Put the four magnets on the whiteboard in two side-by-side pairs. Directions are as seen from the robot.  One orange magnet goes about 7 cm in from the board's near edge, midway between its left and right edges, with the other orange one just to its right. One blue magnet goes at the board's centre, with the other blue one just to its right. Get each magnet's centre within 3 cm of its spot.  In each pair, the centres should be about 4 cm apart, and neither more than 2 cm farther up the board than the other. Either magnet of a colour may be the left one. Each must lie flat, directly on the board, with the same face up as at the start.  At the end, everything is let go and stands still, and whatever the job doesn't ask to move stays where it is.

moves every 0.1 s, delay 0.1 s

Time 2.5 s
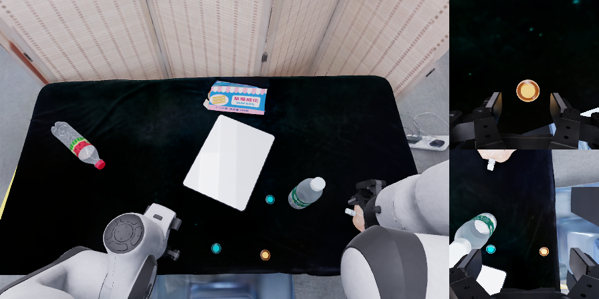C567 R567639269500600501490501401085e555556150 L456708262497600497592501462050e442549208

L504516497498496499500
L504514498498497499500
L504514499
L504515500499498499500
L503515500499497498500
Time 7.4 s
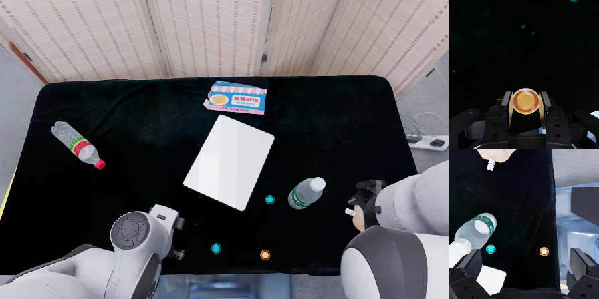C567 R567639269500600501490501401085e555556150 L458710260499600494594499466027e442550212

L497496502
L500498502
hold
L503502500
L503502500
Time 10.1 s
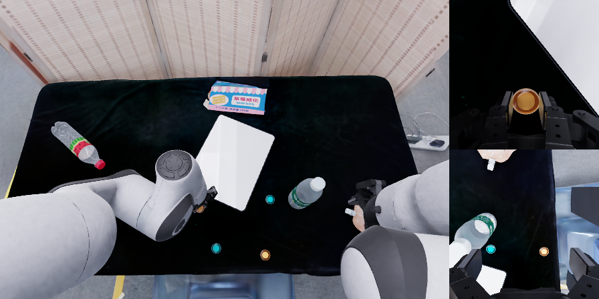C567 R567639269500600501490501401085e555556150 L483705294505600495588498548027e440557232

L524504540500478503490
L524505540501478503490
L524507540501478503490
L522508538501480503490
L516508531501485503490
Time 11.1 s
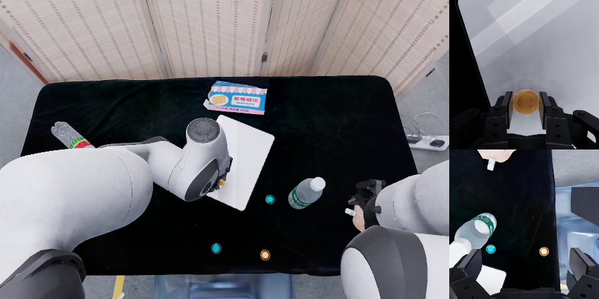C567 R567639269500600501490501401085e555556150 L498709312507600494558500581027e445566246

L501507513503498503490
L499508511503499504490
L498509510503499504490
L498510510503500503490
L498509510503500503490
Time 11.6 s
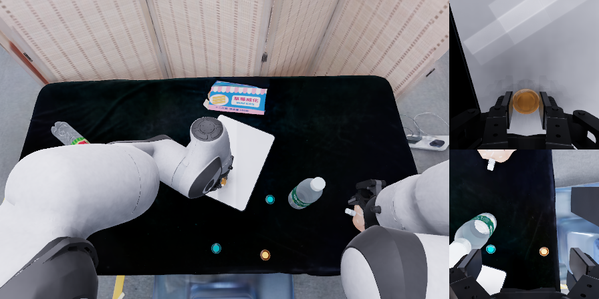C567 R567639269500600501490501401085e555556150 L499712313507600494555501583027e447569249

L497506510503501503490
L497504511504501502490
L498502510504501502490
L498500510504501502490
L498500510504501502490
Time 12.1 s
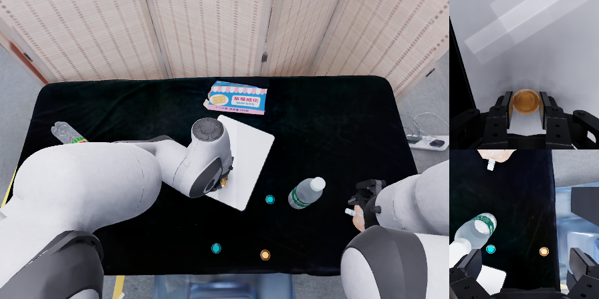C567 R567639269500600501490501401085e555556150 L499713313507600493555502584027e447570250

L498500510504501502490
L498500508504501502490
L499501505502501502490
L500501502
hold
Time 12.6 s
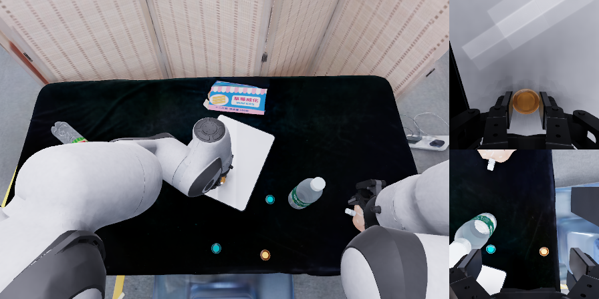C567 R567639269500600501490501401085e555556150 L498713316504600497556500583027e447570250

hold
hold
hold
hold
L499499499500500500523
L499499499500500500523
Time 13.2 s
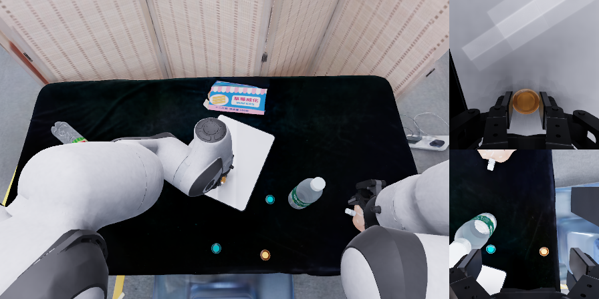C567 R567639269500600501490501401085e555556150 L498714316504600497556500583027e448570250

L499499499500500500523
L499499499500500500516
L501490496500500500505
L503481492
L509477481500502500500
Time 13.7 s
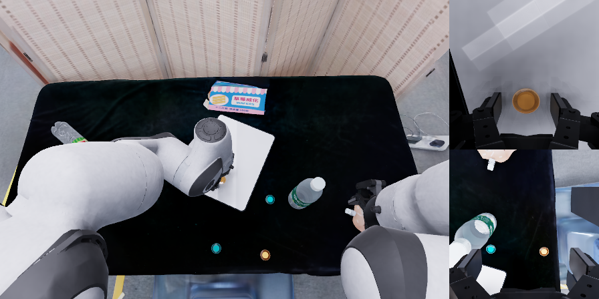C567 R567639269500600501490501401085e555556150 L499713316504600497556500583050e448569249

L514473469500503500500
L517476458500504501500
L517480451500504501500
L516485448500503501500
L515488449501503501500
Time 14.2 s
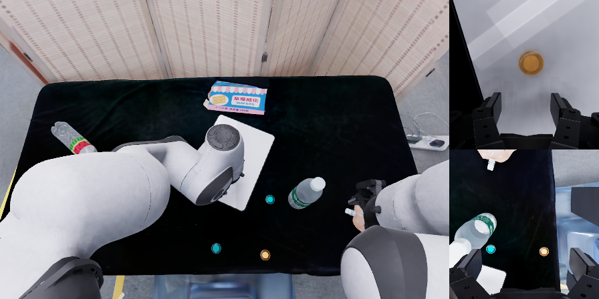C567 R567639269500600501490501401085e555556150 L507708306503600497560500580050e450566244

L514491451501503501500
L514492453502504500500
L514493454502504500500
L514493454502504500500
L514493455502504501500
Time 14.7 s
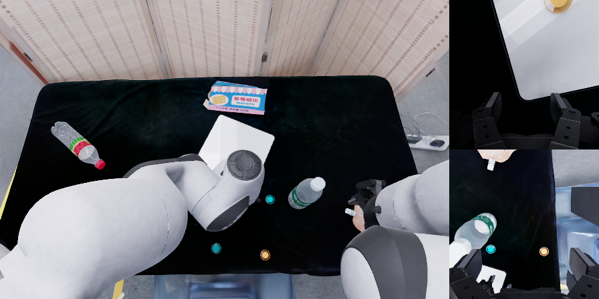C567 R567639269500600501490501401085e555556150 L515707290502600496564501577050e454562238

L515493455502504501500
L515493456503504500500
L515494456503505500500
L514495456503505500500e510490473
L513497457502504500500e511491473
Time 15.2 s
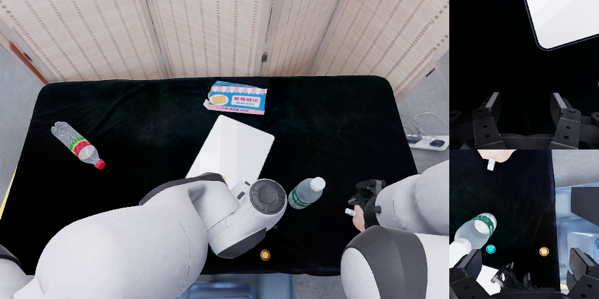C567 R567639269500600501490501401085e555556150 L524707275500600497568502573050e458561233

L513499458502504500500
L512501462502503500500
L507500470
L503504478
L501506484501501499500
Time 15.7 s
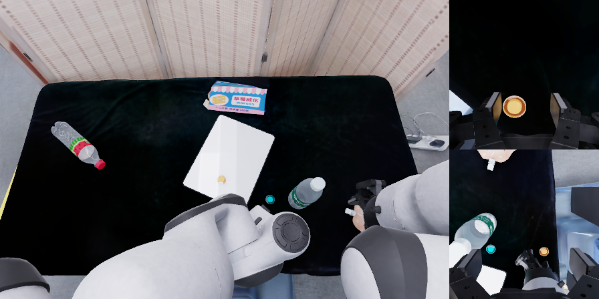C567 R567639269500600501490501401085e555556150 L531709262499600499572502570050e464561228

L499509488e511500489
L500510489e513501489
L500509490
L501510490
L500510492
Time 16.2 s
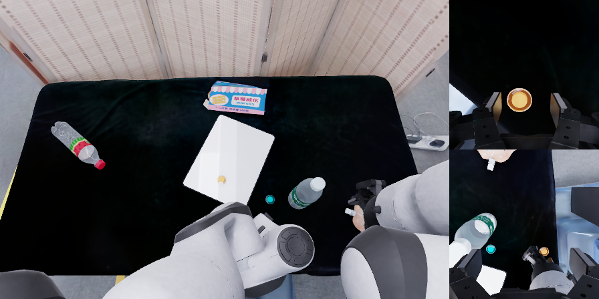C567 R567639269500600501490501401085e555556150 L532711259498600501573501568050e467561226

L499511495
L499512496e512505495
L499512495e513504493
L500509495
L501506495
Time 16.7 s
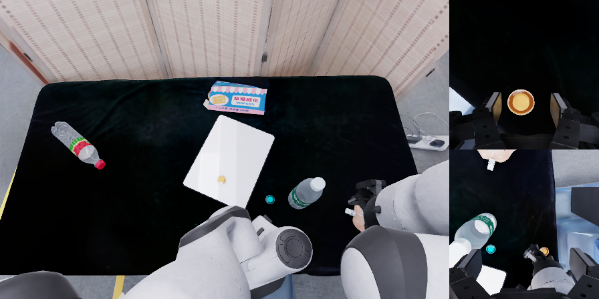C567 R567639269500600501490501401085e555556150 L532715258498600501572501569050e470562225

L500503497
L499501499
L499501499
hold
L499501498
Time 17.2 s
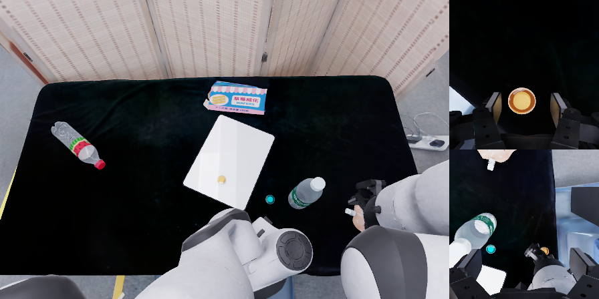C567 R567639269500600501490501401085e555556150 L532715258499600500572501569050e471563224

L498502497
L498501498
L499501498
hold
hold
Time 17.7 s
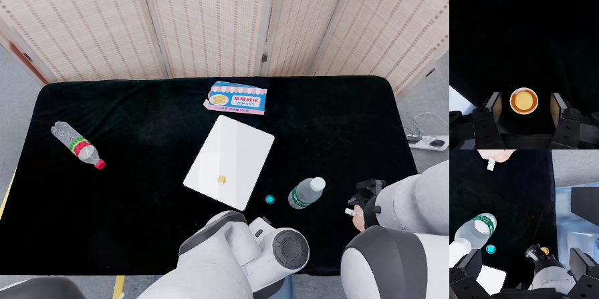C567 R567639269500600501490501401085e555556150 L532715257500600499572501569050e471563224

hold
hold
L500500501500501500482
L500501501500501500482
L500501501500501500460
L500501500500500500466
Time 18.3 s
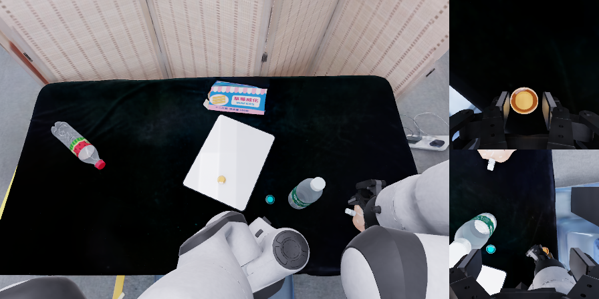C567 R567639269500600501490501401085e555556150 L532715257500600499573501569031e471563224

L500501500500500500469
L500502500500500500473
L500501500500500500473
L500501500500500500473
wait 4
L500487500
L500473500
L500473500e485486483
L499474500e486486483
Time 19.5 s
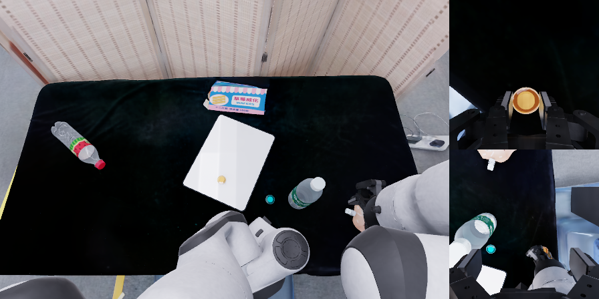C567 R567639269500600501490501401085e555556150 L532714258501600500573500569027e471562224

L498479498
L497484497
L496487496
L495488496
L496489497
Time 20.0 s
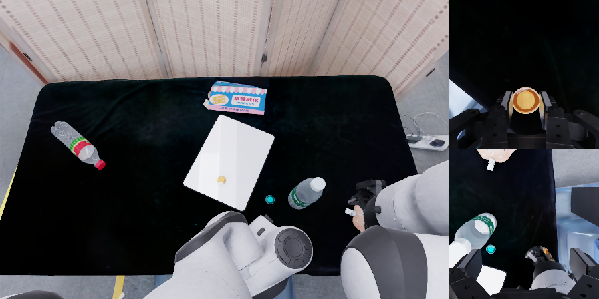C567 R567639269500600501490501401085e555556150 L533711258500600499573500569027e469561221

L497491498
L497494499
L498498499
hold
L500503500
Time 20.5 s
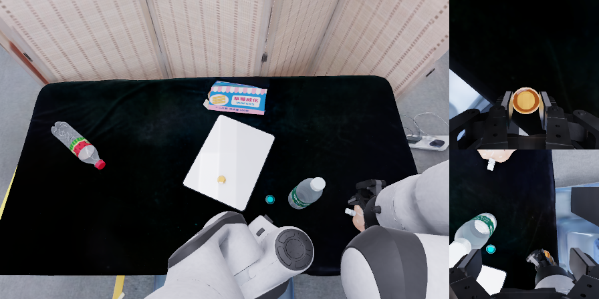C567 R567639269500600501490501401085e555556150 L532708257500600500573500569027e467559219

L501503501
L502503501
L502502501
L502502501
L502502501
L502502501
L502502501
L498502511500499500490
L494501521500498500490
L490500533500496500490
L487499541500495500490
L485499545500495500490
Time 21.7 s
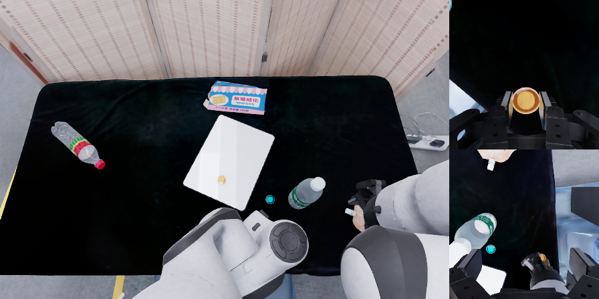C567 R567639269500600501490501401085e555556150 L529708262500600500571500570027e466559220

L485499546500495500490
L485499545499495501490
L486500544499495501490
L486500544499495501490
L487500544499495501490
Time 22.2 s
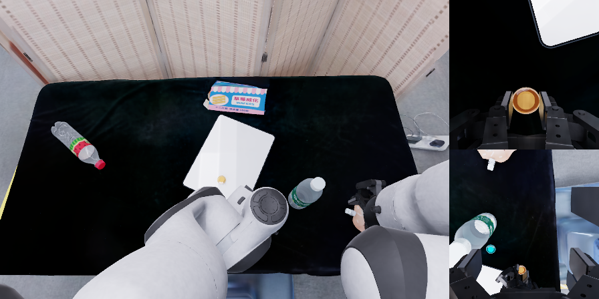C567 R567639269500600502490501401085e555556150 L522706278500600501567499575027e464560225

L486500544499495501490
L486500544499495501490
L486501545499495500490
L486502545499495500490
L486505544499495500490
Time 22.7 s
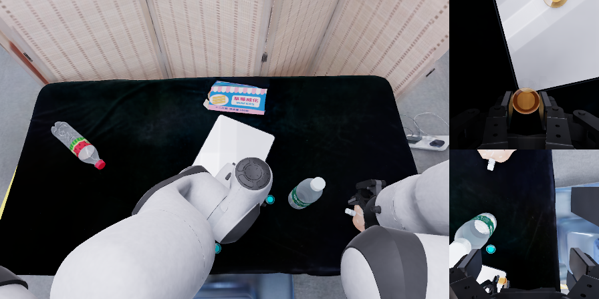C567 R567639269500600502490501401085e555556150 L514705295500600501561499579027e463562230

L487507541499495501490
L491507532498496501490
L494510527498497501490
L496511522
L496512520499498500490
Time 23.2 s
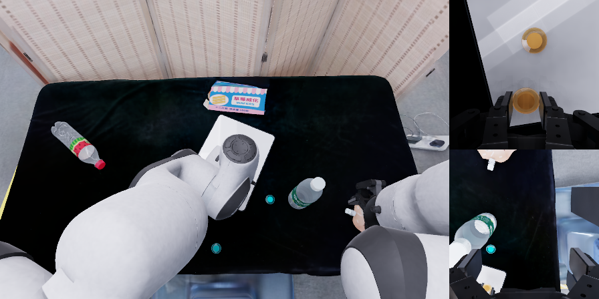C567 R567639269500600502490501401085e555556150 L510707306500600501558499582027e463564236

L496511518
L497509514
L498509511e506508508
L500509509
L500511508
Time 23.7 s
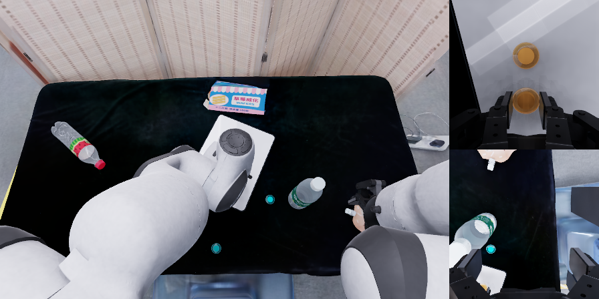C567 R567639269500600502490501401085e555556150 L508710310500600500557500582027e464567239

L501512507
L502512506
L503509506
L503506506
L503503506
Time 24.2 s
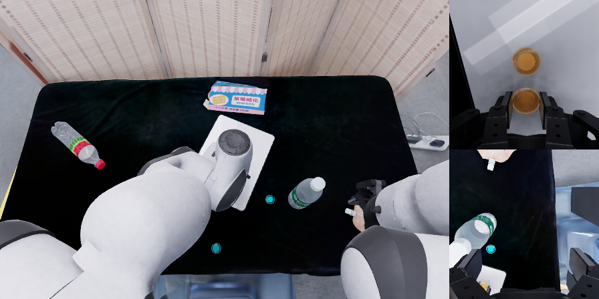C567 R567639269500600502490501401085e555556150 L507713310500600499557501582027e465569240

L503502506
L503501506
L503502505
L502502503
L501502502
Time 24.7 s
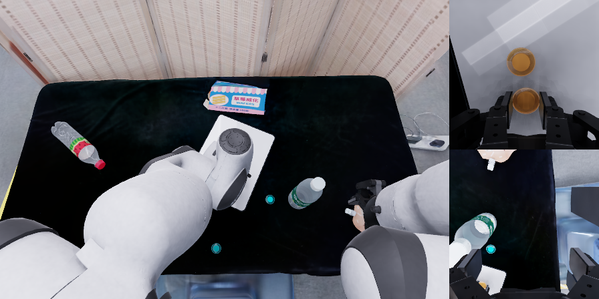C567 R567639269500600502490501401085e555556150 L508713312500600500557500583027e466569241

hold
hold
hold
hold
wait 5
L499499499500499500523
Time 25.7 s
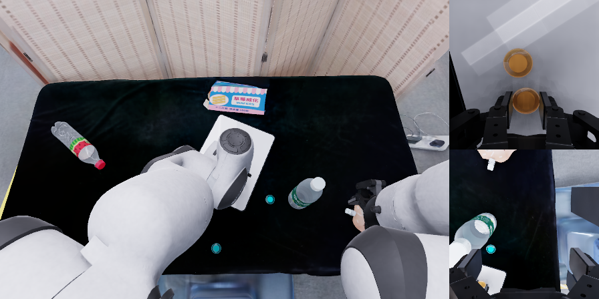C567 R567639269500600502490501401085e555556150 L508714312500600500556500583027e466570241

L499499499500499500523
L499498499500499500523
L500498499500499500516
L498489494
L497480489
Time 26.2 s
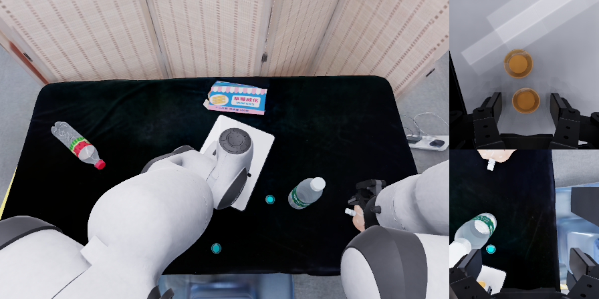C567 R567639269500600502490501401085e555556150 L508714312500600500556500583050e466569241

L493476476
L487474462
L482479450
L479483444
L478488443
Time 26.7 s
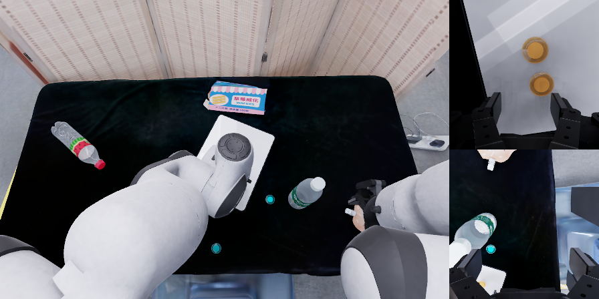C567 R567639269500600502490501401085e555556150 L507708303500600500557500582050e463564234

L478491444
L478493445
L478494446
L479495447
L479496447
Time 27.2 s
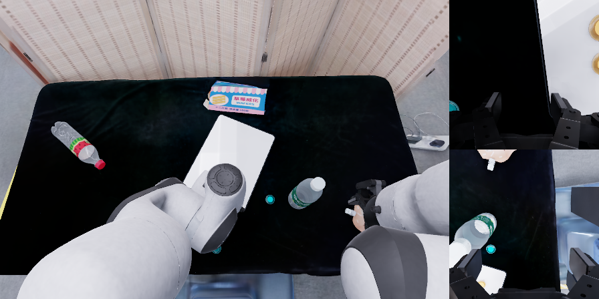C567 R567639269500600502490501401085e555556150 L502707284500600499556501583050e458557225

L480499448
L482501452
L486500462
L489503469
L491505475
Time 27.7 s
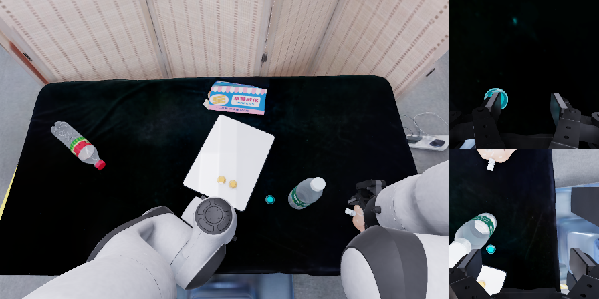C567 R567639269500600502490501401085e555556150 L497709269500600499556501583050e455555220

L493506478
L494507480
L496505483
L498506487
L499508491
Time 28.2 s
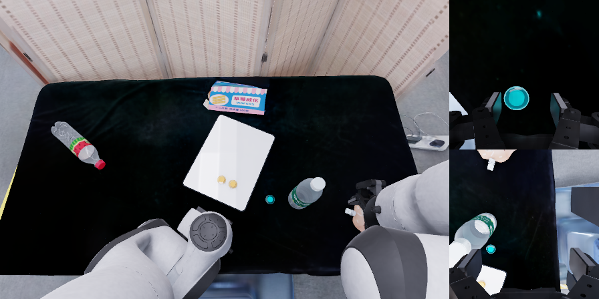C567 R567639269500600502490501401085e555556150 L495711264500600499556500583050e456554219

L500510492
L500512493
L500514493
L500513493
L500510494
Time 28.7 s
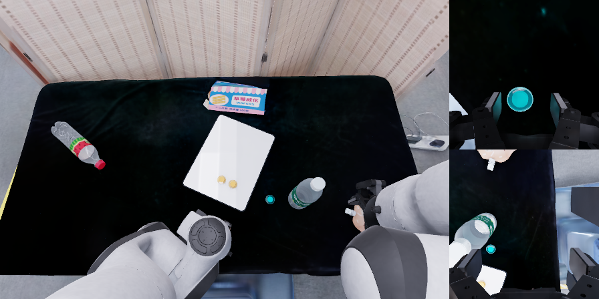C567 R567639269500600502490501401085e555556150 L495713264501600500556500583050e457555220

L500508495
L501505495
L501505496
L501504496
L501504496
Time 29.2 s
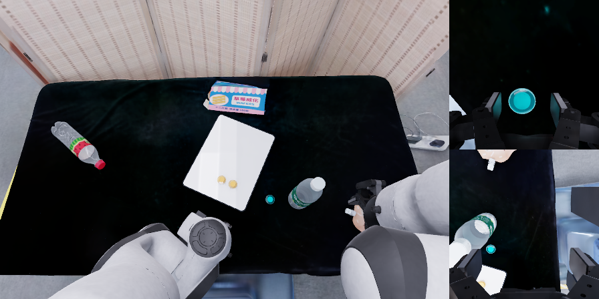C567 R567639269500600502490501401085e555556150 L495714263500600500556500583050e458556221

L499504498
L498502500
L498501501
hold
hold
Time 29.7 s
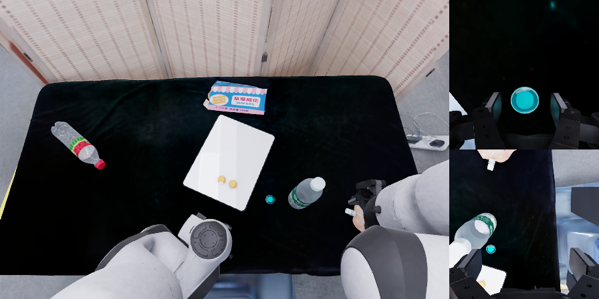C567 R567639269500600502490501401085e555556150 L495715262500600500555500584050e459556222

hold
hold
hold
L500500500500501500482
L500501500500500500482
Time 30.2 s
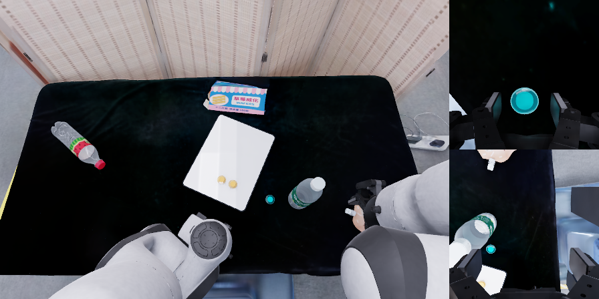C567 R567639269500600502490501401085e555556150 L495715262500600500556500583049e459556222

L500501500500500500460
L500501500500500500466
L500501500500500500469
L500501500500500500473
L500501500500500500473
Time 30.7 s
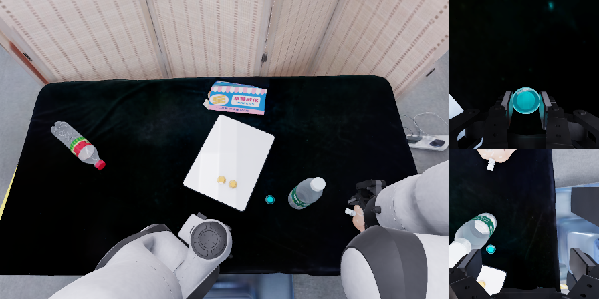C567 R567639269500600502490501401085e555556150 L495715262500600500556500583027e458556221

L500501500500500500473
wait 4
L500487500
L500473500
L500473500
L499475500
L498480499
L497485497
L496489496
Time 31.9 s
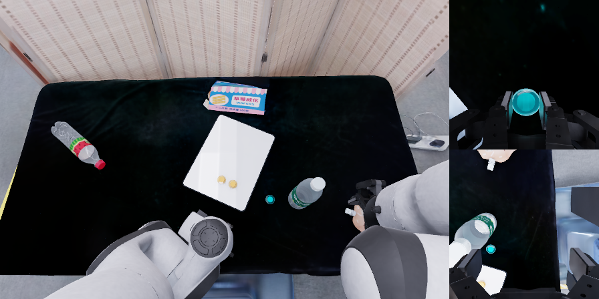C567 R567639269500600501490501401085e555556150 L496711263501600501556499583027e455554219

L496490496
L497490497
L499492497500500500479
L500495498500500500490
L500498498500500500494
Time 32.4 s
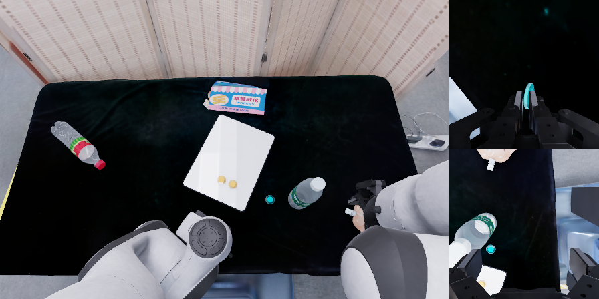C567 R567639269500600501490501401085e555556150 L495709262500600500556500583007e453553217

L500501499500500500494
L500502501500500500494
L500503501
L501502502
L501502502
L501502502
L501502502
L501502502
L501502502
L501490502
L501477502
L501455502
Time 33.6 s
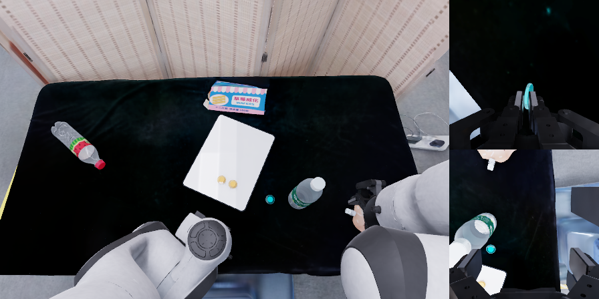C567 R567639269500600501490501401085e555556150 L494708262500600500556500583006e449552213

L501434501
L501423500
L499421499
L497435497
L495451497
